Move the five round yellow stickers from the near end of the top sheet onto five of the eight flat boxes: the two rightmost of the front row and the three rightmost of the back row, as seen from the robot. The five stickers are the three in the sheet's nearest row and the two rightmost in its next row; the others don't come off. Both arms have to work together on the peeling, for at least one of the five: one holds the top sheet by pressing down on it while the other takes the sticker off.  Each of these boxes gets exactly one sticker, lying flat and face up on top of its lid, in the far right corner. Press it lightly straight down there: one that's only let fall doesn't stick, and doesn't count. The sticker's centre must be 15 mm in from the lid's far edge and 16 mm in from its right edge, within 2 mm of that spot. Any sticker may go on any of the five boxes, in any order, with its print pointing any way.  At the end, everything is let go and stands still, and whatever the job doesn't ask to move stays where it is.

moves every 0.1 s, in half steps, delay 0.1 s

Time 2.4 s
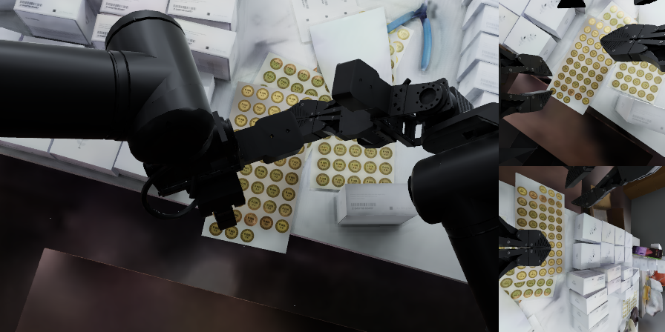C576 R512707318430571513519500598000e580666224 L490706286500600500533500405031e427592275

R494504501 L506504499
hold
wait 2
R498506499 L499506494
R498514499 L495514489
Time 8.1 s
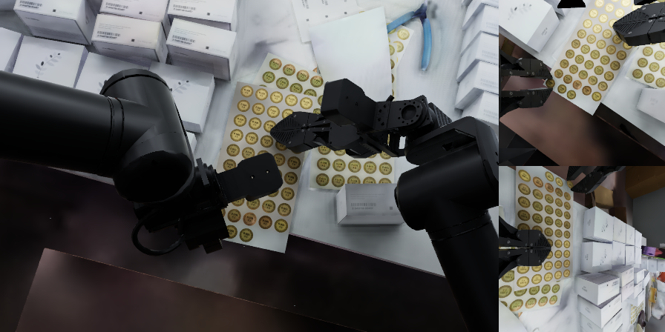C576 R511720318430570514519499598000e576670222 L485721278500600501533501406020e423600278

R502506497
R502506497
R501506498
R501504498
R501504498
R501504498
R501504498
R501504498 L500486500
R501504498 L500470500
R501504498 L492444523501506498500
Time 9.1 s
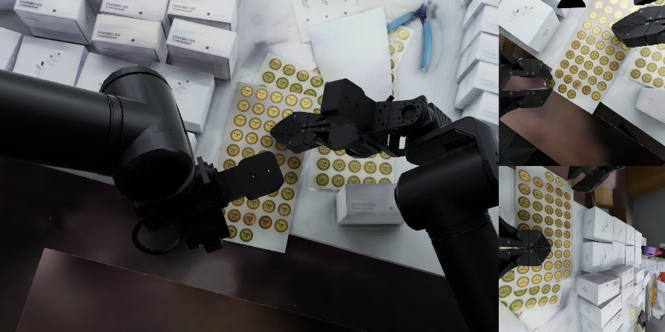C576 R511720318430570514519499598000e576670222 L485718278500600501533501406020e422599278

R501504498 L483426547500510500500
R501504498 L470450595501514498500
R501504498 L460482627501518498500
R501504498 L456504620500512500500
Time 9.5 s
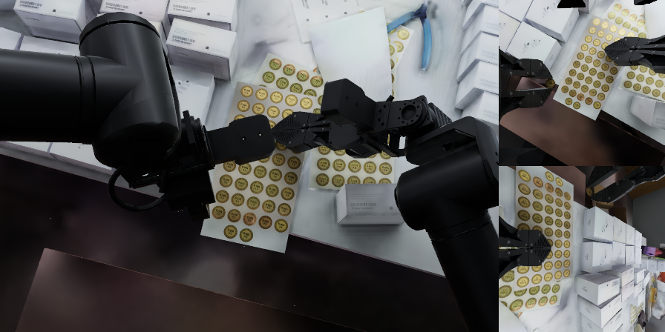C576 R511720318430570514519499598000e576670222 L478708295500600500521500402020e418595276

R501504498 L462510602500512500500
R501504498 L472510570500508500500
R501502498 L479510542
L490506518
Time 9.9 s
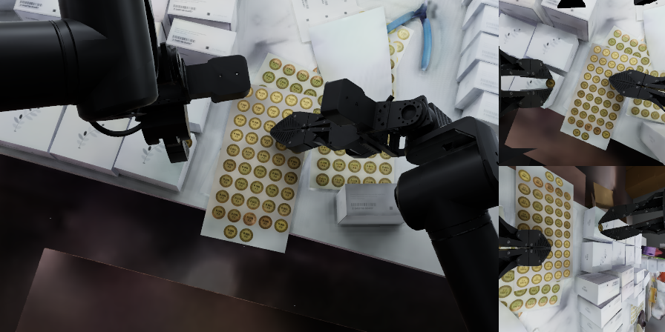C576 R511720318430570514519500598000e576670222 L473709311501600501515501401020e416598277

R501504498 L494504506
R501504498 L497502501
R501504498 L497504501
R501504498 L497504501
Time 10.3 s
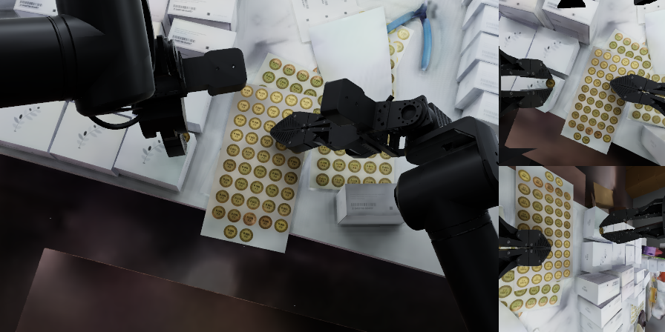C576 R511720318430570514519500598000e576670222 L473709312501600501515501401020e416598277

R501504498
R501504498
R501504498
R501504498
R501504498 L498502499
R501504498 L496504499497500501500
R501504498 L497506501
R501504498 L499508502
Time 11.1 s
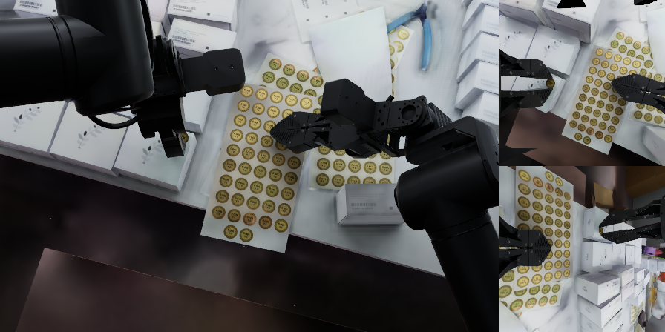C576 R511720318430570514519500598000e576670222 L472710312500600499515499401020e417599277

R501504498 L500508500
R501504498 L500508500
R501504498 L500506500
R501504498 L500506500
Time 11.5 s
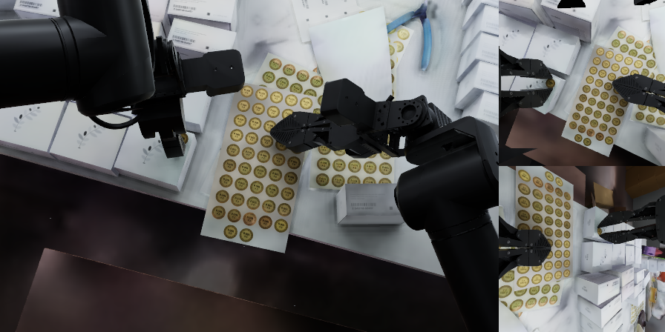C576 R511720318430570514519500598000e576670222 L472712312500600499515499401020e417600277

R501504498 L500508500
R501504498 L500508500
R501506498 L500508500
R501506498 L500506500
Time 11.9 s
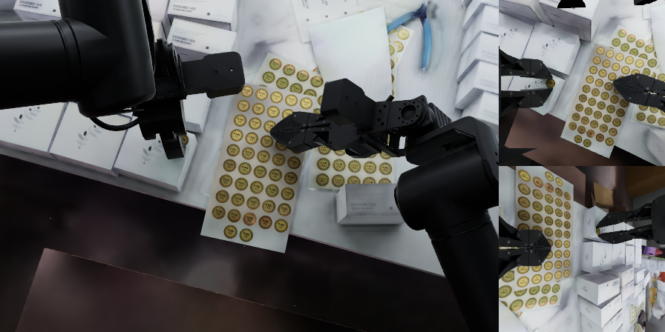C576 R511720318430570514519499598000e576670222 L472713312500600499515499401020e417600278

R501504498 L500500500
R502504497
R501504498
R501504498
R501504498 L500502500
R501504498
R501504498
R501504498
R501504498
R501504498
R501506498
R501506498
R501504498
R502504497
R501504498 L500502500500500500514
R501504498 L500502500500500500511
R501504498 L500502500500500500509
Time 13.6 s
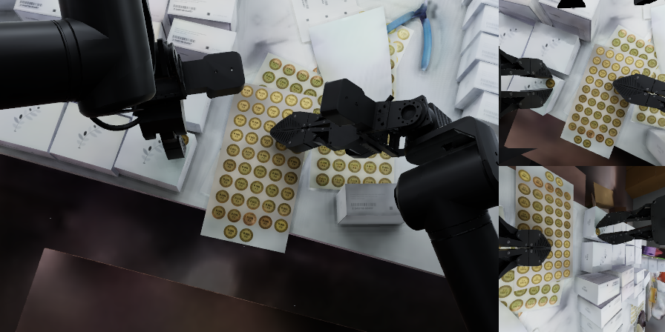C576 R511720318430570514519499598000e576670222 L472713312500600499515499401028e417600278

R501504498
R501504498
R501504498
R501502498
R501502498 L501486496
R501504498 L500472493
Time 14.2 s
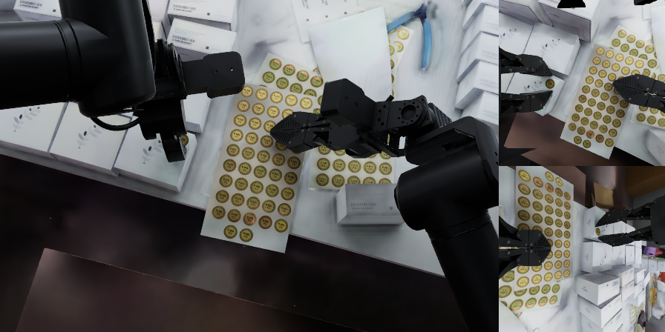C576 R511720318430570514519499598000e576670222 L472713311500600499515499401030e417600277

R501504498 L520460463500496500500
R501504498 L541456431501492498500
R501504498 L563470400501490498500
R501504498 L573486385503486499500
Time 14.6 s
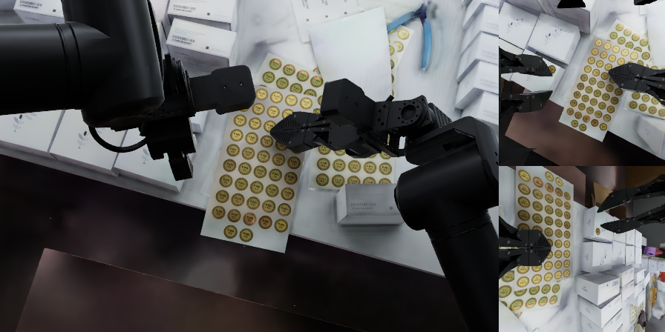C576 R511720318430570514519499598000e576670222 L479707298500600499523499403030e419597277

R501504498 L567516386502484501500
R501504498 L560538396501484498500
R501504498 L534564431500490500500
R501504498 L513578466
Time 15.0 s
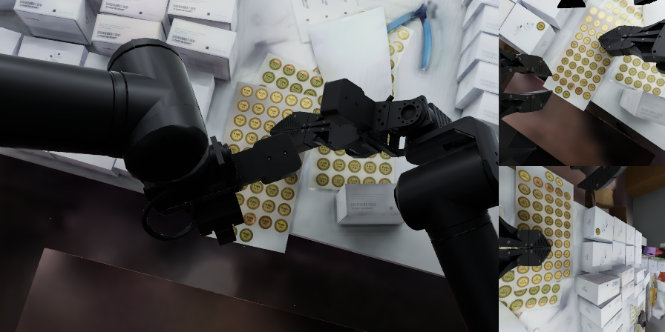C576 R511720318430570514519499598000e576670222 L491713278501600500533500406030e425598278

R502504497 L502562489
R501504498 L499540494
R501504498 L502516501
R501504498
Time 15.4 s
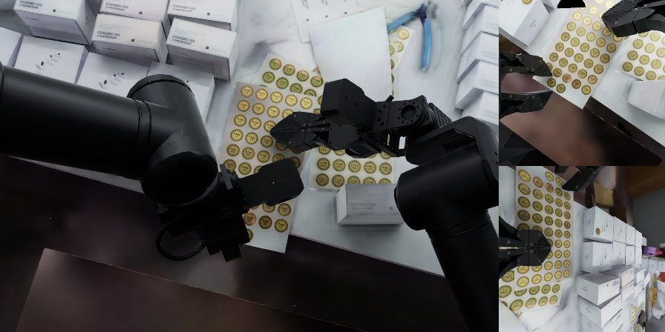C576 R511720318430570514519499598000e576670222 L491723276500600500533500406030e428604280

R501506498 L502496504
R501506498 L502496504
R501504498 L502498504
R502504497 L502498504
R501504498
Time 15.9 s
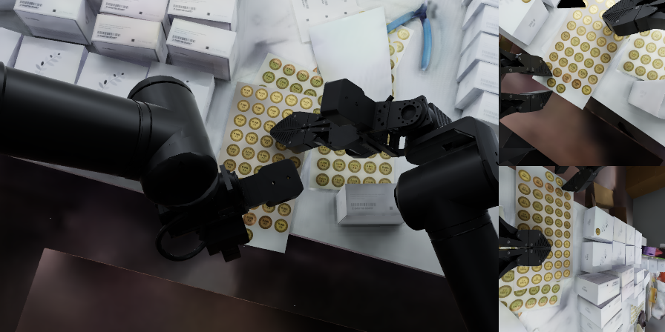C576 R511721318430570514519499598000e576670222 L491723277500600500533500406030e428604280

R501504498
R501504498
R501504498
R502504497 L500502500500498500500
R502504497 L500504500
R501504498 L498506499
R501504498 L498510499
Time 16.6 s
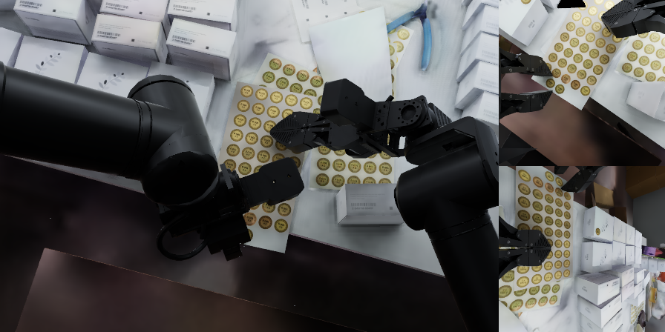C576 R511720318430570514519499598000e576670222 L492723277500600500534500406030e428604280

R501504498 L497510501
R501504498 L497510501
R501504498 L497510501
R502504497 L500500500
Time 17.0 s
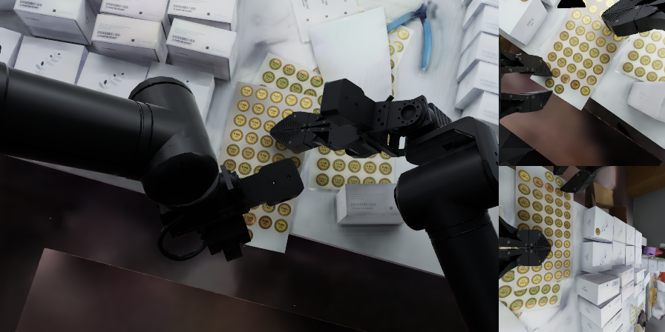C576 R511720318430570514519499598000e576670222 L492724277500600500534500406031e428605280

R502504497 L500500500
R501504498
R501506498
R501506498 L500504500500500500484
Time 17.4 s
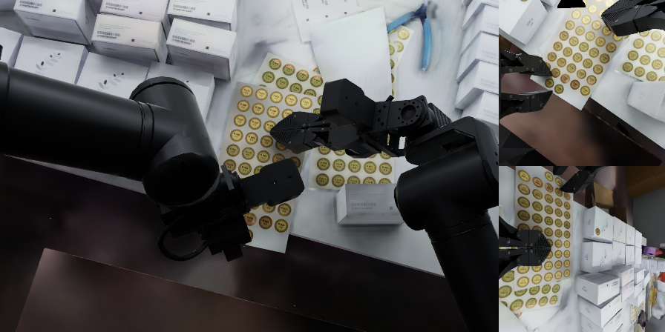C576 R511720318430570514519499598000e576670222 L492724277500600500534500406031e429605280

R502506497 L500504500500500500484
R502504497 L499500502500500500488
R501504498 L498496499500500500494
R501504498 L498490499500500500495
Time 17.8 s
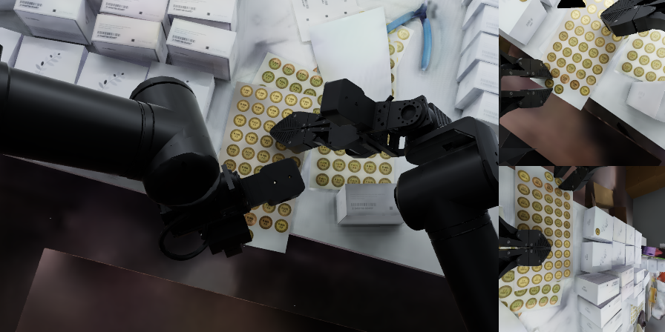C576 R511720318430570514519499598000e576670222 L492724277501600500533500406020e428604280

R502506497 L498486499500500500495
R502506497 L498484499
R501506498 L498482499500500500506
R501506498 L498488499
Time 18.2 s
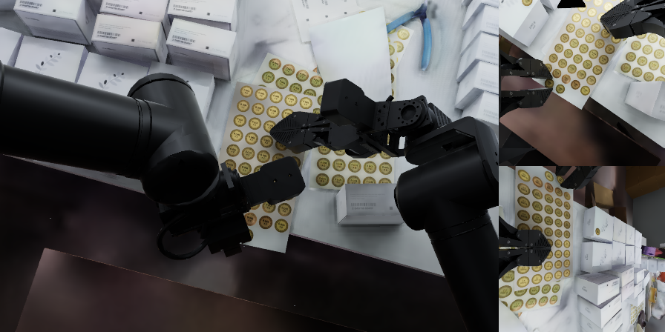C576 R511720318430570514519499598000e576670222 L492721277500600500533500406020e428603280

R502506497 L500496500
R502506497
R501506498
R501506498
R502506497
R502504497
R501504498
R501504498 L498486499
R502504497 L498474499
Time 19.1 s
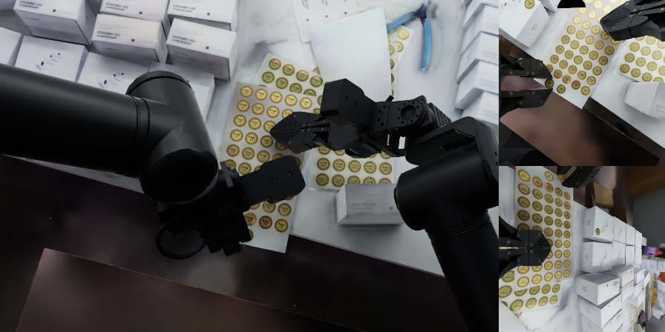C576 R511720318430570514519499598000e576670222 L491719277500600500533500406020e427601279

R502504497 L499444516500494500500
R501504498 L495422528500490500500
R501504498 L492438577504472498500
R502504497 L483464611503454499500
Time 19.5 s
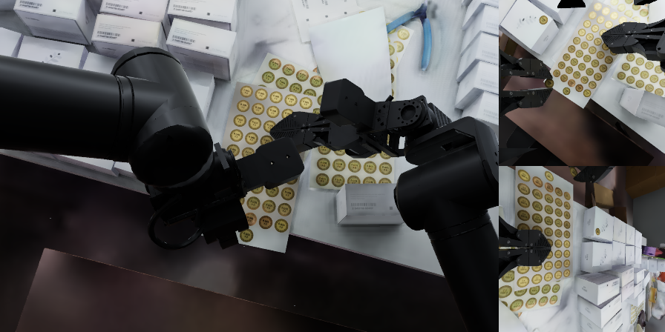C576 R511720318430570514519499598000e576670222 L491709280500600499539499408020e425596277

R502506497 L469492631502446501500
R501506498 L468504633502448501500
R501506498 L466510629502448501500
R502506497 L469510629502448501500
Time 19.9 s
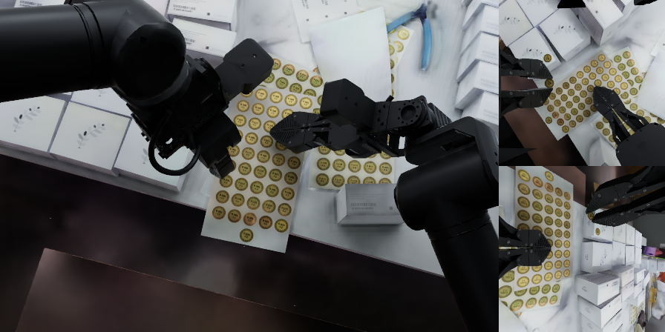C576 R511721318430570514518499598000e576670222 L485706308501600500573499431020e425597277

R502504497 L469510617501454503500
R501504498 L472510606501458503500
R501504498 L480508573502476501500
R502504497 L484506549502494501500
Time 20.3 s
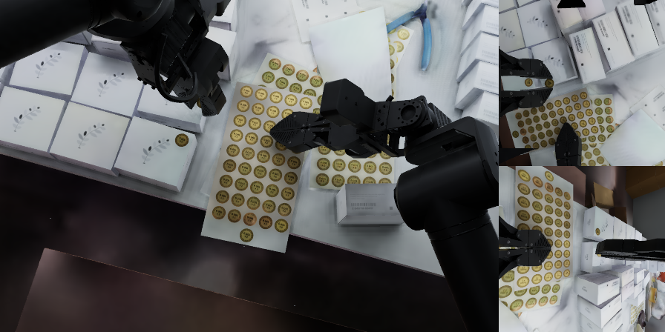C576 R511720318430570514519499598000e576670222 L481708328500600500589500454020e430602279

R502504497 L494504520
R501504498 L501502510
R501506498
R502506497
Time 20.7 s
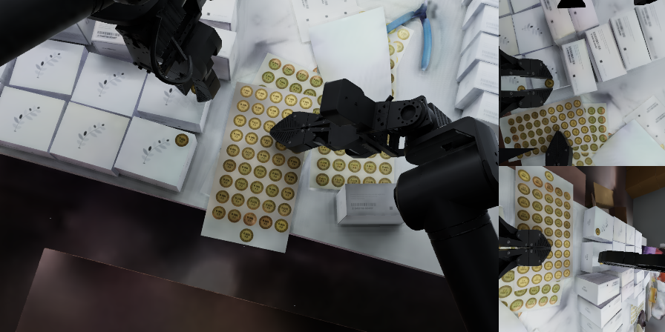C576 R511720318430570514519499598000e576670222 L480708330500600500589500454020e433605280

R502506497
R501504498
R501504498
R502504497
R502504497
R501504498 L502500511
R501506498 L503502521
R502506497 L504506527
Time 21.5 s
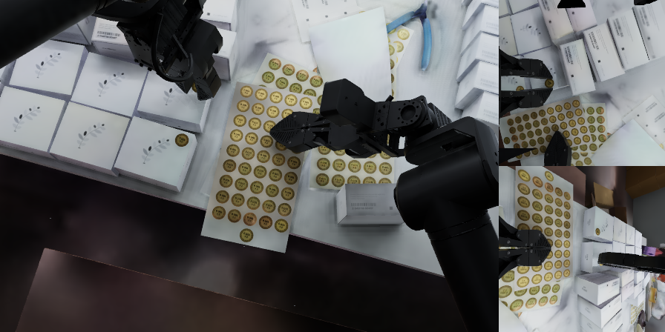C576 R511720318430570514519499598000e576670222 L480708332500600499588500453020e434606280

R502504497 L502510526
R501504498 L502512516
R501504498 L501514506
R502506497 L500514500e488516504
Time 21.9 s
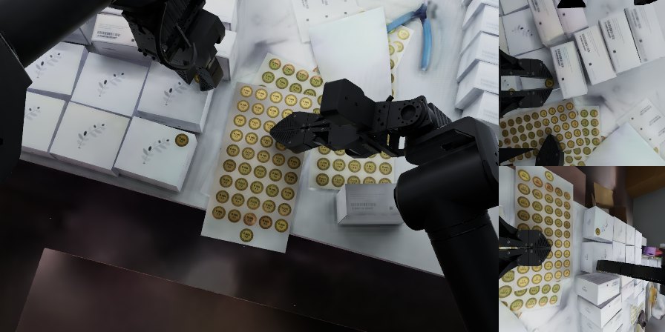C576 R511720318430570514519499598000e576670222 L480711336500600500589500453020e438610281

R502506497 L500514500e488518504
R501506498 L503508499
R501506498
R502506497
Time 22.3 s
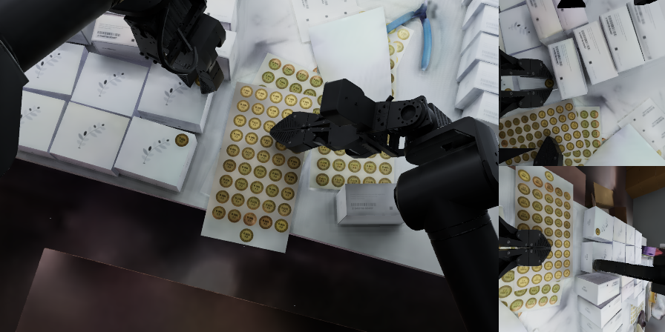C576 R511721318430570514518499598000e576670222 L481712336500600500588500453020e438613281

R504504498
R501504498
R501504498
R502504497
R502504497
R501504498 L499502502
R501504498 L499506502
R502504497 L498506499
R502506497 L498508499
